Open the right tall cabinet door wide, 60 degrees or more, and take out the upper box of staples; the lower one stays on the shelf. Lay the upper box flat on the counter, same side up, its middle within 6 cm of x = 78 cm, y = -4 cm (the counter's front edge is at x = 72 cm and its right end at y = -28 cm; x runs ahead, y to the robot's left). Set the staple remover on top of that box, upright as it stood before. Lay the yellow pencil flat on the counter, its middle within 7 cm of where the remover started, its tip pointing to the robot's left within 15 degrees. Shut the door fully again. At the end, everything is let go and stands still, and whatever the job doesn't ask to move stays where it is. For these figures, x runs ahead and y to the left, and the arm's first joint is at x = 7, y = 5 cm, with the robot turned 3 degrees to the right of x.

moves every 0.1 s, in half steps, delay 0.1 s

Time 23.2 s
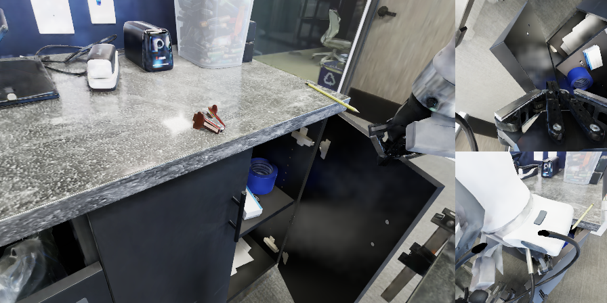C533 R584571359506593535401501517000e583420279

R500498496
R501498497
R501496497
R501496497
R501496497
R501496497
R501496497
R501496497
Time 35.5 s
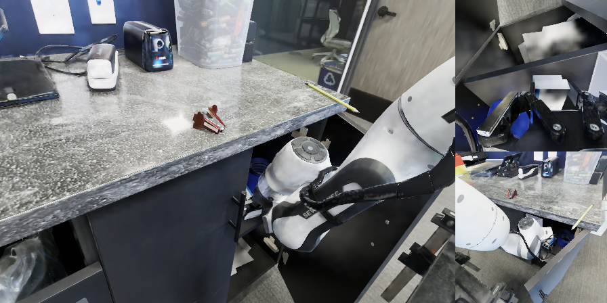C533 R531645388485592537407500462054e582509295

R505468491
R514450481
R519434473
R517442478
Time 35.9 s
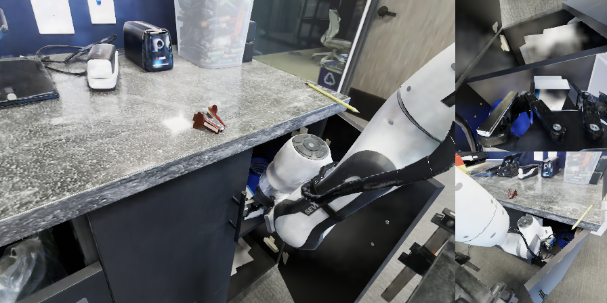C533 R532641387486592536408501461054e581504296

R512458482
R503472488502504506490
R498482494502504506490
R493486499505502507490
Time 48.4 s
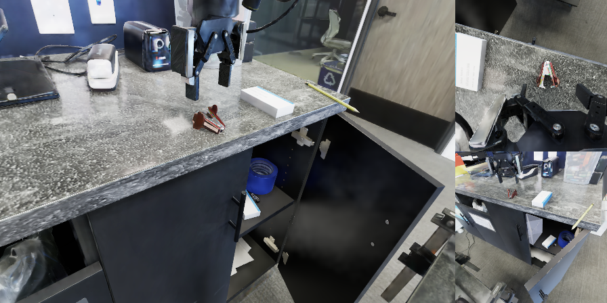C533 R495542356501600500442500418078e585432290

hold
hold
hold
hold
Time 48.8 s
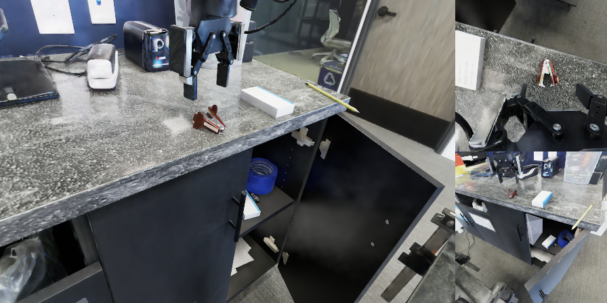C533 R494542356501600499442500418078e585433291

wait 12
R502524499
R502550499
R502562499
R499568503
R493566509
R490560513506502504500
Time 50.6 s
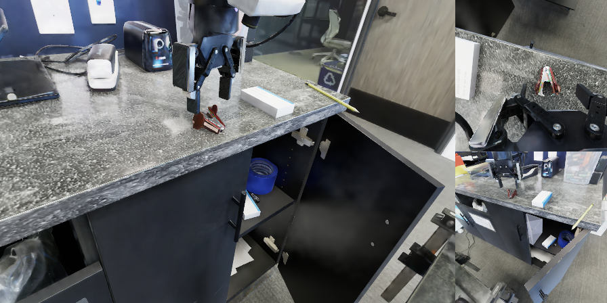C533 R496549354502600496442498419078e585435292

R488544514508500503460
R488530514510500502460
R488520514509500501460
R488514514509500501460
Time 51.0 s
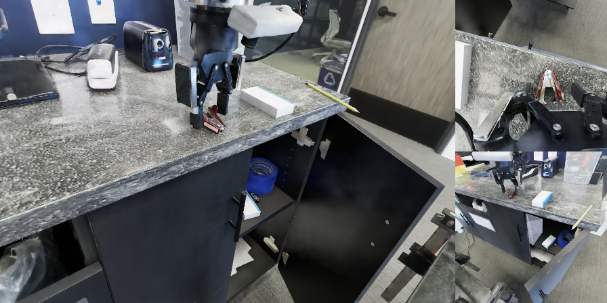C533 R496553354501600496442497419056e584436293

R489514515509500501460
R489514515509500501460
R492514512508500499461
R495514509504502498470
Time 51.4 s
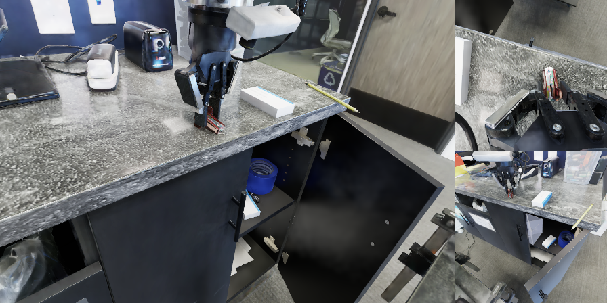C533 R495553355500600498443499418030e584437293

R497514508504502498471
R499514507504504498471
R499514507
R499514507
R499514507
R499514507
R499498507
R499480507
R499462507
R499446507
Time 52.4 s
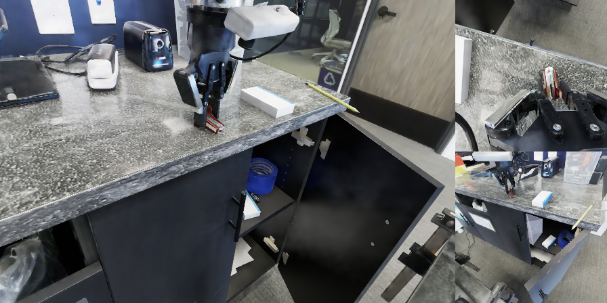C533 R494552355500600499443499418030e584436292

R500450504
R502462499
R503478492
R504488490
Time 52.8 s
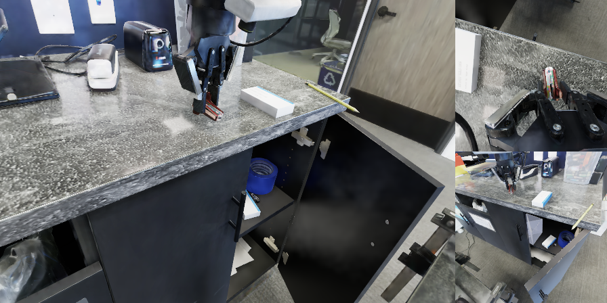C533 R494547357499600502443501418030e584434291

R504490490
R502490490
R501490493
R498492496
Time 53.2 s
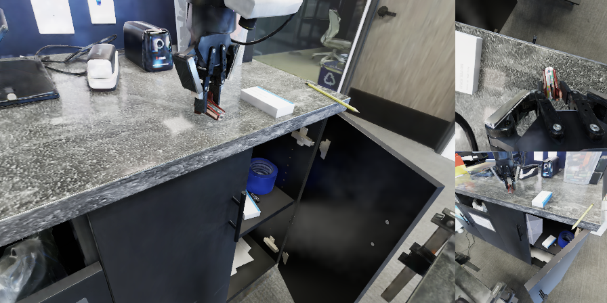C533 R494546356501600501442501419030e584434291

R499496498
hold
hold
hold
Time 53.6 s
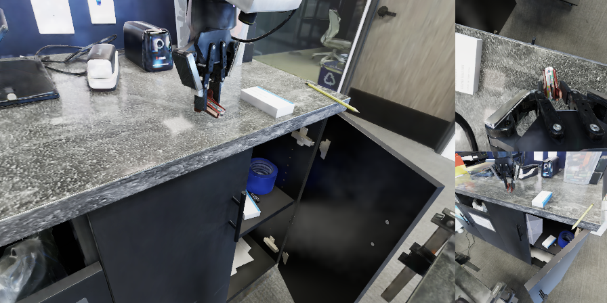C533 R494546356501600500441501419030e584433291

R519492520499504503490
R539482542499508503490
R558474560501512502490
R570476573500514500490
R573484576500516500490
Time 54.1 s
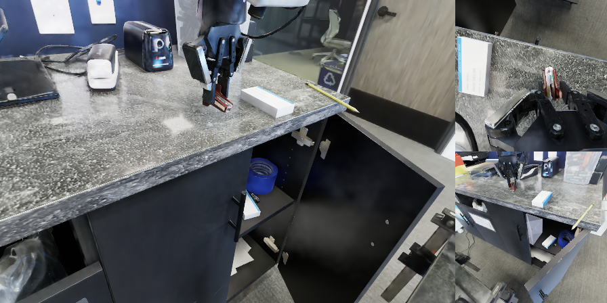C533 R501543362500600500436500423030e587432292

R572492574500514500490
R570498574500514500490
R570500574500512500490
R568500573500512500490
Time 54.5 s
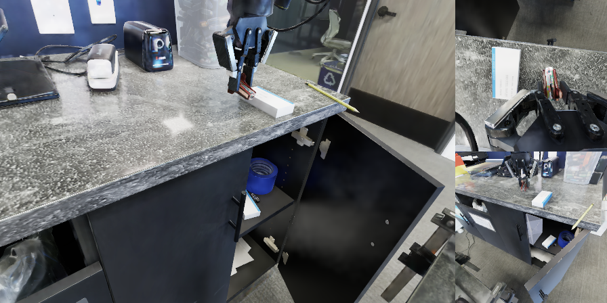C533 R512542372501600500429500430030e591432293

R547502554500506500490
R541510550500504500490
R532516545498504501490
R530520546499504503490
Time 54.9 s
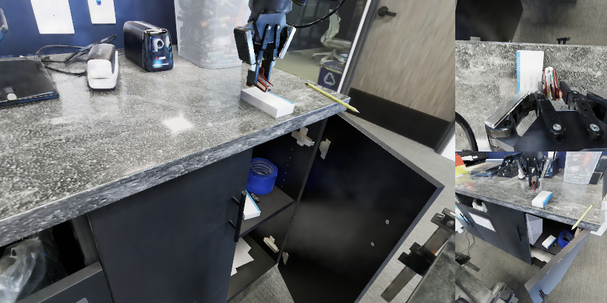C533 R519541379501600500424501435030e593432295

R528522545
R526522541499502503490
R516520532
R506524526
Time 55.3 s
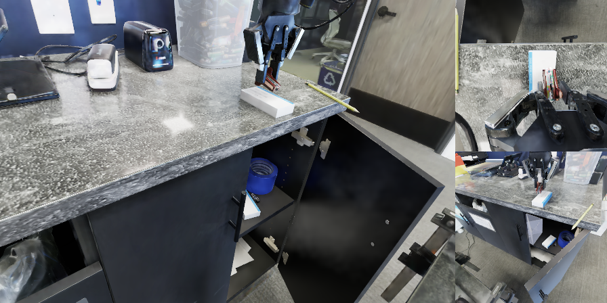C533 R524542384501600500422501438030e594434296

R501528517
R500532515501494502490
R500534515501494502490
R499534518501494502490
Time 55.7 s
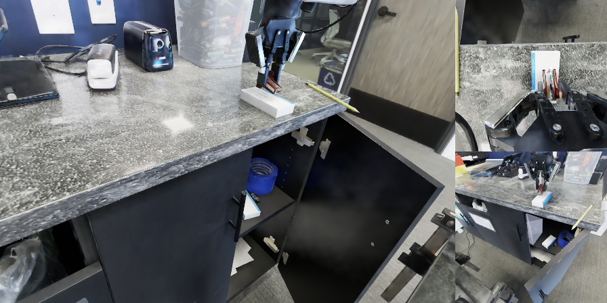C533 R524544383501600499421500438030e595435297

R497532519503494501490
R496528521503494503490
R496522521503494503490
R494518522503494503490
